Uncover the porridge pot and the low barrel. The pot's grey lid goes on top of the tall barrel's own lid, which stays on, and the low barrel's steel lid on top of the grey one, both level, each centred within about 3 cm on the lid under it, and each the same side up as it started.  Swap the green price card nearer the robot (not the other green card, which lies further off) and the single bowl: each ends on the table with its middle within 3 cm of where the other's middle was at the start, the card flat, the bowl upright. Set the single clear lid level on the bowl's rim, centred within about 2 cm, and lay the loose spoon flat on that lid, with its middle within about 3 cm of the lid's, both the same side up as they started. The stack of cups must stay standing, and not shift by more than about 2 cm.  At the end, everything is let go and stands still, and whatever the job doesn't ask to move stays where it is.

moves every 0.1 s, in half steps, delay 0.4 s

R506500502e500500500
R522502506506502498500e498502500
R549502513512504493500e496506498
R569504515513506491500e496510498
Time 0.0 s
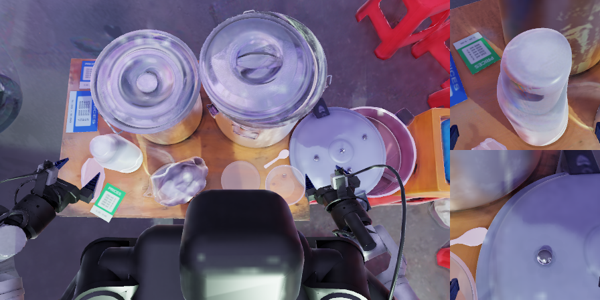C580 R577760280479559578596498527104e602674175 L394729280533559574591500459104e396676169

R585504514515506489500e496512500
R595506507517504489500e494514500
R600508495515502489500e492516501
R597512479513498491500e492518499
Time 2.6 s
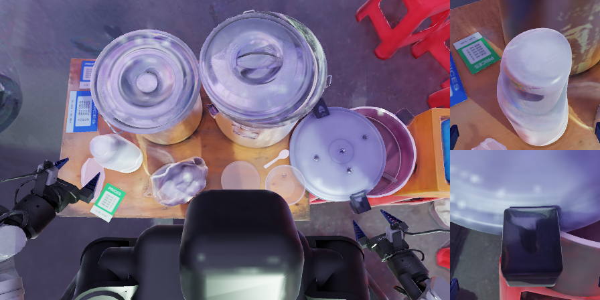C580 R620780245472556578594500534104e596687177 L394729280533559574591500459104e396676169

R502500498
hold
R502500498500500498460
R502500498500500498460
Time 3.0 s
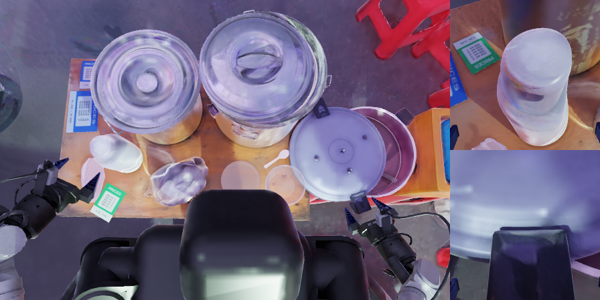C580 R617786254471555578594501534104e596694183 L394729280533559574591500459104e396676169

R500500500500500500460
R500500500500500500460
R500500500500500500460
R500500500500500500460
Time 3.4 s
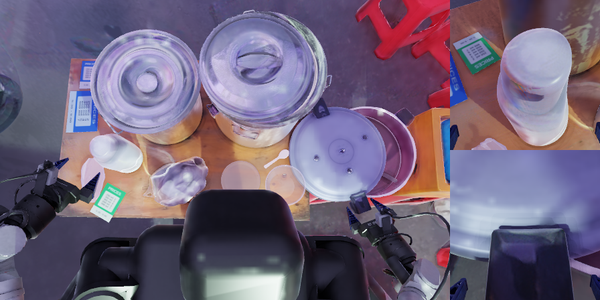C580 R617786254472556578594500534082e596693182 L394729280533559574591500459104e396676169

R500500500500500500460
R500500500500500500460
hold
hold
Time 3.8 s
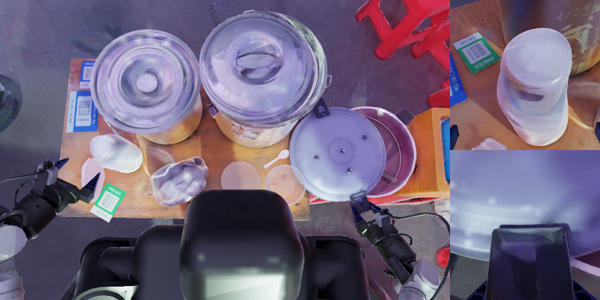C580 R617786254472556578594500534053e596693182 L394729280533559574591500459104e396676169

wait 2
R495500492502504500490
R491498487504508502490
R489498481504510502490
R491500483504510502490
R491498485504510502490
R493498484504508500490
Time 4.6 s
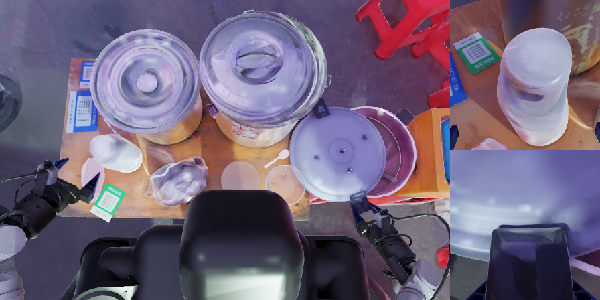C580 R617786253474554580595500531053e595694181 L394729280533559574591500459104e396676169

R495498486502506500490
R495500490502506500490
R495498490504506502490
R497498490504506502490
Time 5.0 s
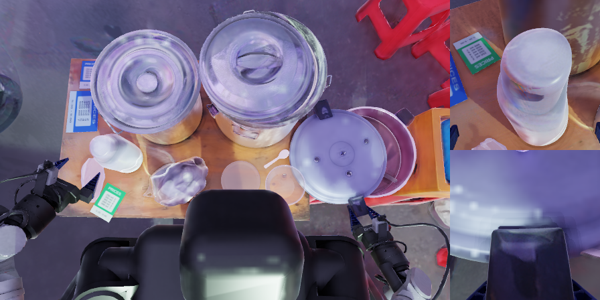C580 R615786250478552582597500526053e591694177 L394729280533559574591500459104e396676169

R497498490502506500490
R497498490502506500490
R497498490502506500490
R497498490502506500490
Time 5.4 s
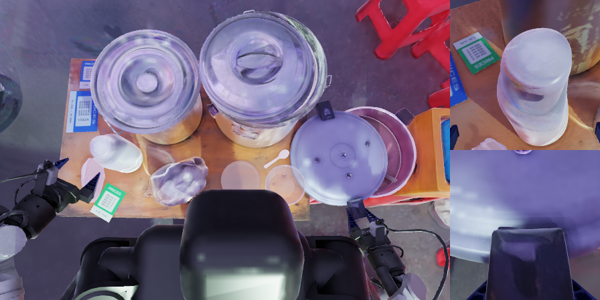C580 R614786248481550584597500522053e588694175 L394729280533559574591500459104e396676169

R497498490504506502490
R497498490504506502490
R497498492502506500490
R497498492502506500490
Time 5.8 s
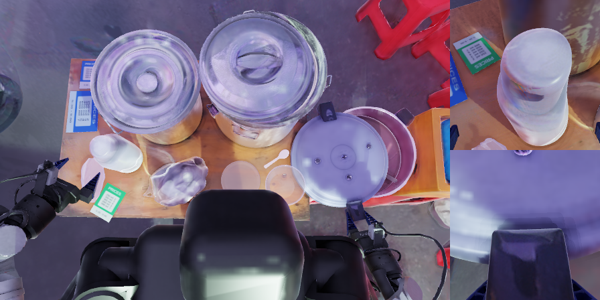C580 R613786246483550585598500519053e586695173 L394729280533559574591500459104e396676169

R497498490502506500490
R500498494
hold
hold
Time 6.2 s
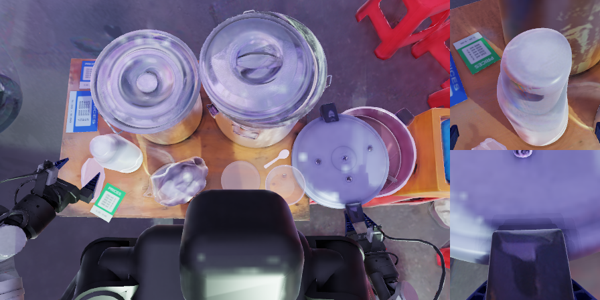C580 R612786245486548587599500516053e583695172 L394729280533559574591500459104e396676169

hold
hold
hold
hold
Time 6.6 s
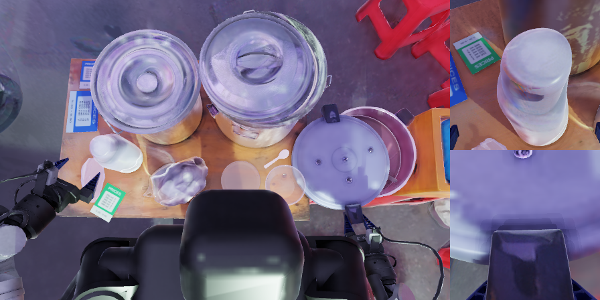C580 R611786244488548587599500514053e582695171 L394729280533559574591500459104e396676169

R502500500502500500514
R502500500502500500512
R502500502500500500510
R494502502
R494502500
R498502496
hold
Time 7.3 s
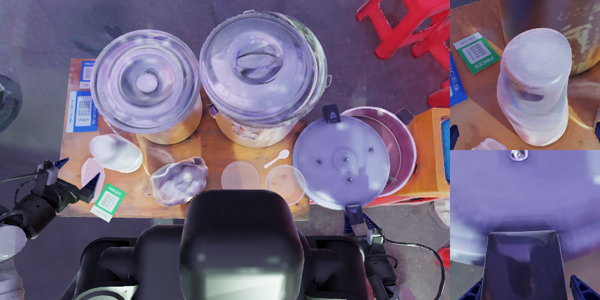C580 R612785244489547588599499513062e582695171 L394729280533559574591500459104e396676169

hold
hold
hold
R496516522e505514518
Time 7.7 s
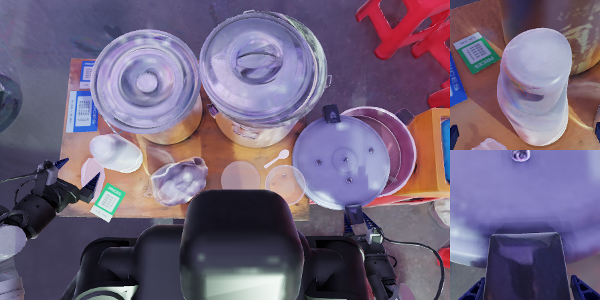C580 R612785244488547588599500513063e582696171 L394729280533559574591500459104e396676169

R488542563500494500500e513538545
R485546579502492502500e514546557
R493522549e508526534
R501506510
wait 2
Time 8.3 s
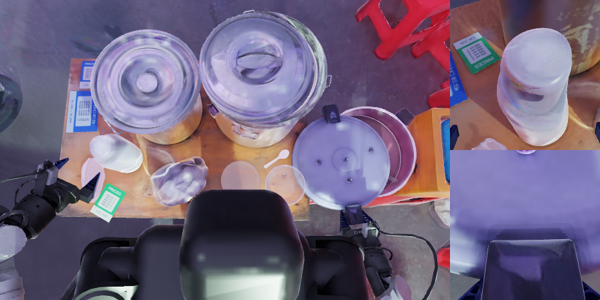C580 R610791251486547587599500516063e583699175 L394729280533559574591500459104e396676169

hold
R500500500500502500460
R500500500500502500460
R500500500500500500460
R500500500500500500460
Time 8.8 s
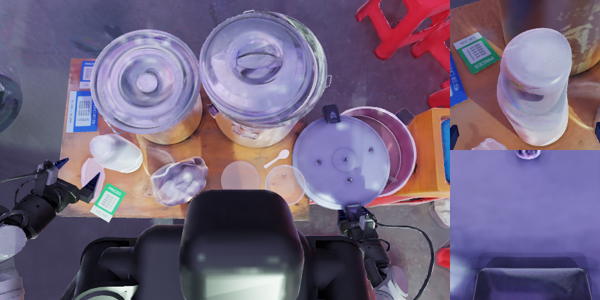C580 R609793254485547587599500517063e584702179 L394729280533559574591500459104e396676169

R500500500500500500460
hold
hold
hold
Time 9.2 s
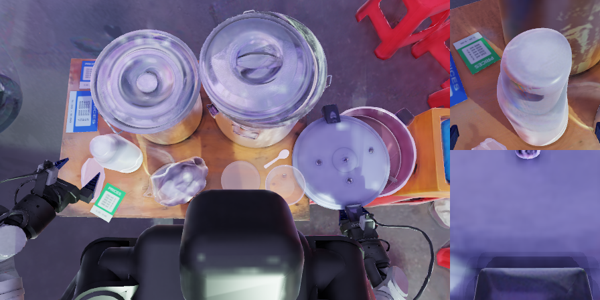C580 R610793254485547587599500517054e584702179 L394729280533559574591500459104e396676169

hold
R524462500508500501490
R550424501516500503490
R554398496520500501490
R542388497524502502490
R524380500526500504490
R526382494524502502490
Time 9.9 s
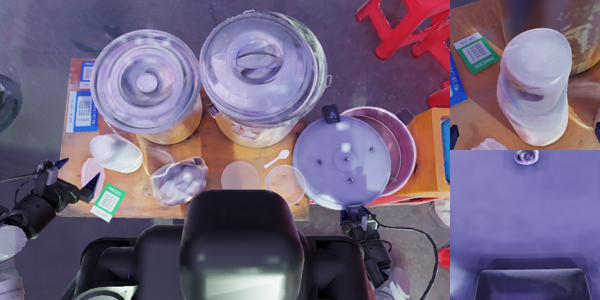C580 R612788254484544588598501517054e585700178 L394729280533559574591500459104e396676169

R525382490520502503490
R525382484518502501490
R500500500500500500490
R500500500500500500490
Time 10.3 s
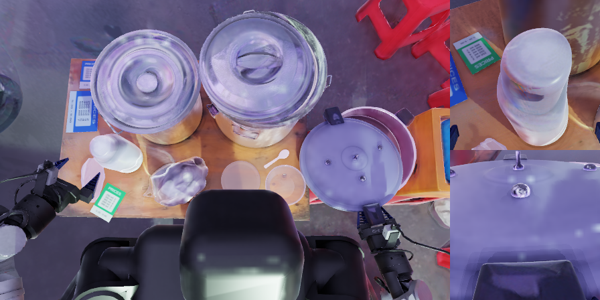C580 R617767254483529594598501518054e587694174 L394729280533559574591500459104e396676169

R494546502
R498524506
R502500504
R502494502
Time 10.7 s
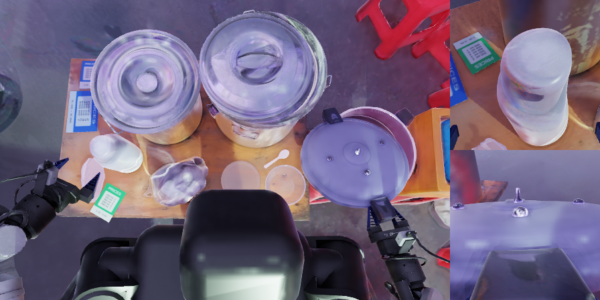C580 R618754254481521596598502519054e586690170 L394729280533559574591500459104e396676169

R502494504
R502494504
R502494502
R502496502
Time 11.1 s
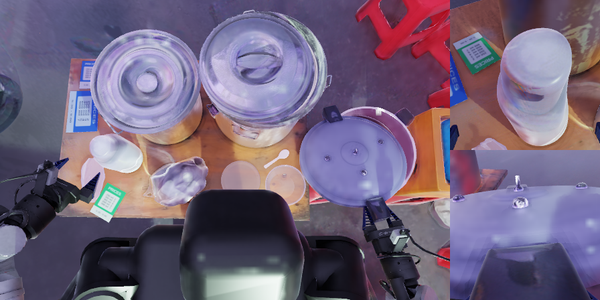C580 R617759254482523596598502518053e586692171 L394729280533559574591500459104e396676169

R502496502
hold
hold
R513472519506504506490e504498502
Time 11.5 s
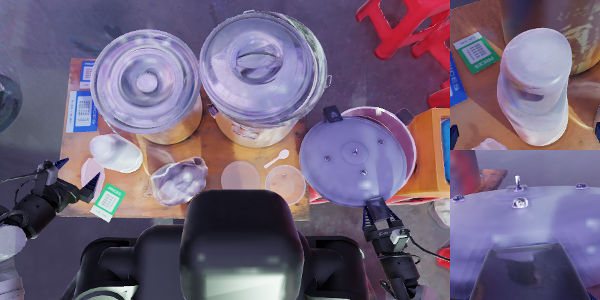C580 R617759254482523596598502518053e586692171 L394729280533559574591500459104e396676169

R538404558525508518490e515496509
R560326592544510531490e529492516
R561274604555504536490e536488522
R540282581553496534460e531488520
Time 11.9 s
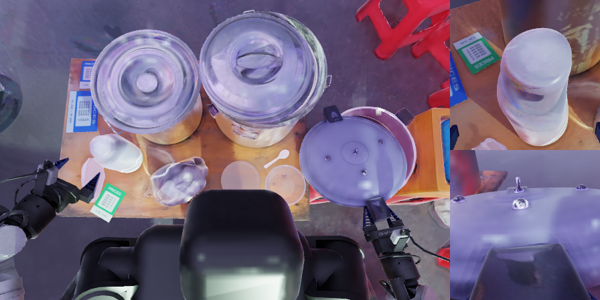C580 R618757255482521596598504517053e587692172 L394729280533559574591500459104e396676169

R521354545534494524460e521492515
R501446518513494509479e511496507
R496496504500498500495
R496510500
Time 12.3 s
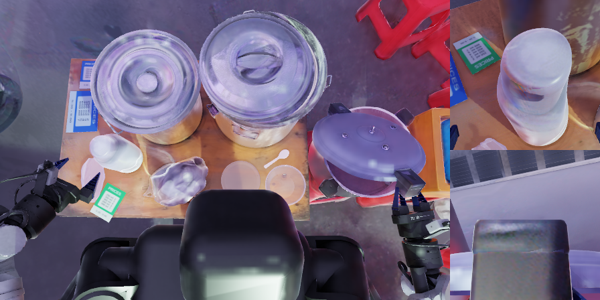C580 R629723271487488598596521515031e591691174 L394729280533559574591500459104e396676169

R496510500
R496510500
R496510500
R496508500
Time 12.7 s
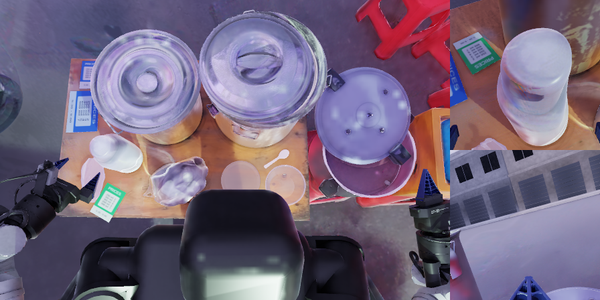C580 R631709275486476596594526520000e593690176 L394729280533559574591500459104e396676169

R498506500
hold
hold
hold
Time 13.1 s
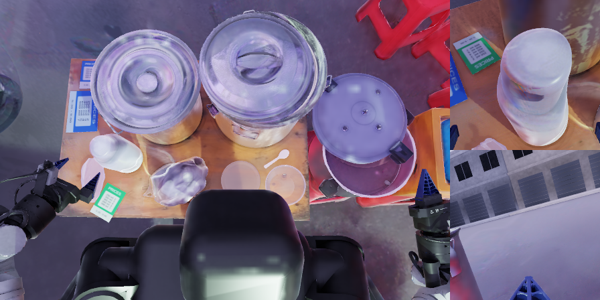C580 R631710275486476596595526520000e593689176 L394729280533559574591500459104e396676169

hold
R500500500500500500540
R500500500500500500540
R500500500500500500540
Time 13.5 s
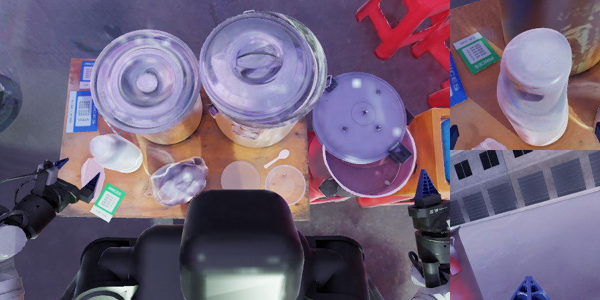C580 R631710275486477596595526520000e593689175 L394729280533559574591500459104e396676169

R500500500500500500540
R500500500500500500540
R500500500500500500534
R500500500500500500518
R500500500500500500507
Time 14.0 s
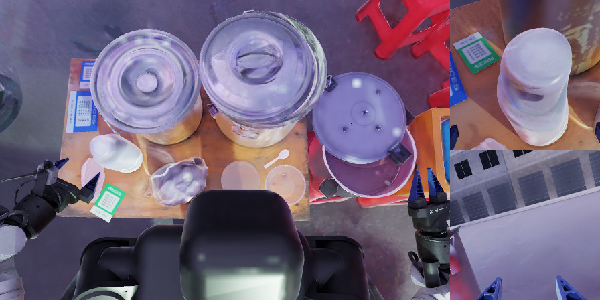C580 R631710275486477596595526520048e593689175 L394729280533559574591500459104e396676169

hold
hold
hold
hold
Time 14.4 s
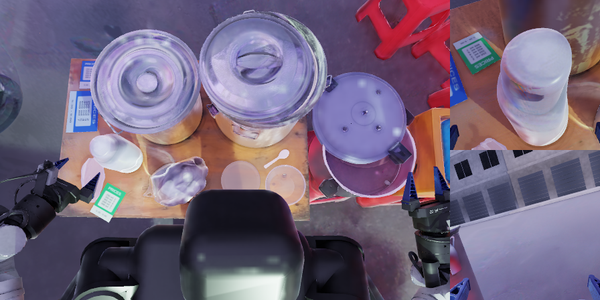C580 R631710275486477596595526520088e593689176 L394729280533559574591500459104e396676169

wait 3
R502500504e502502504
R509504513500504498500e505502508
R518508527502508496500e509504513
R525512538500510494500e513506519
R532518552497514490500e516506523
R538524562495518488500e518506529
R539532569491520489500e520506533
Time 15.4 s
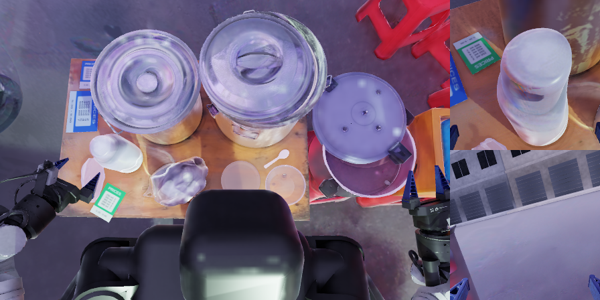C580 R632711277488477597595525518088e594690177 L394729280533559574591500459104e396676169

R541538573489520485500e523506539
R540546579485518483500e525506544
R540556581479520481500e527504548
R538564580475520480500e525500548
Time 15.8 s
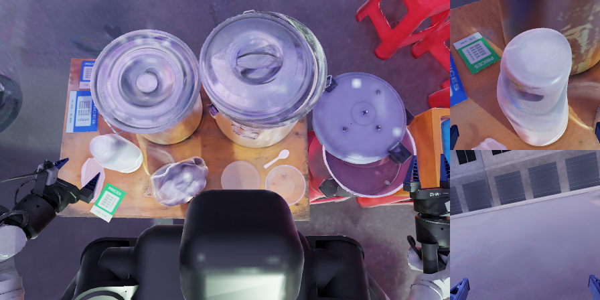C580 R640716287498481598598517506088e598691182 L394729280533559574591500459104e396676169

R529572576469516480500e526498552
R527578570462512479500e526496554
R522582561458510477500e524494554
R516586551454506475500e524490556
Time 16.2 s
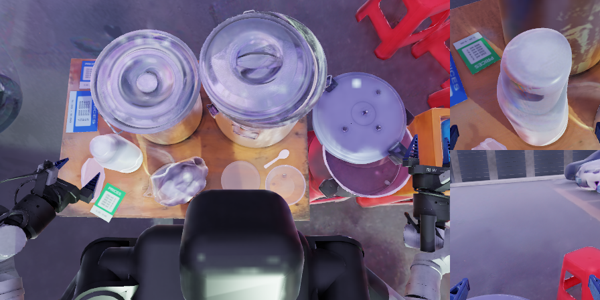C580 R649726303511493599599503489088e603691190 L394729280533559574591500459104e396676169

R509588537450502473500e522486555
R506584524448498474500e520482555
R501582510444492476500e520480553
R498574498442488478500e518476553
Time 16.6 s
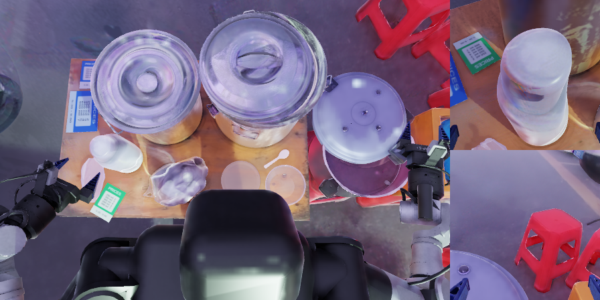C580 R655743316521519596597481482088e608690201 L394729280533559574591500459104e396676169

R501564484444486478500e515474549
R498556472444484480500e513474543
R497548462445484482500e511474541
R497536456447482486500e511474537
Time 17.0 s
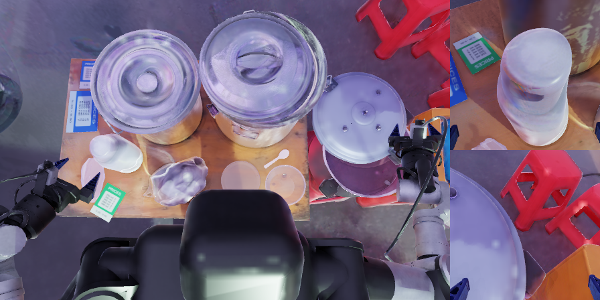C580 R657761319526550583591458497088e612687212 L394729280533559574591500459104e396676169

R496528448449480489500e508474532
R497532432449482491500e506478526
R497532424451484493500e505480520
R497506450464486495500e505478520
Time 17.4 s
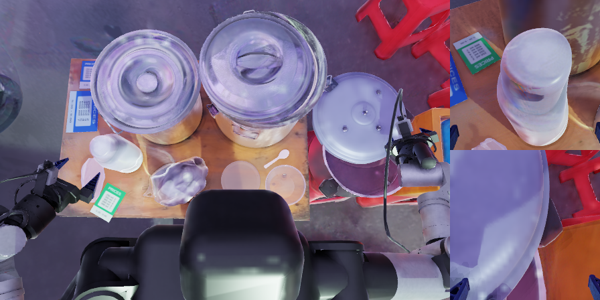C580 R657770314526577558581450530088e615681221 L394729280533559574591500459104e396676169

R499494462472488496500e505480516
R496498464476488500500e503486512
R496496476484492501500e503490508
R499498486490496501500e500494506
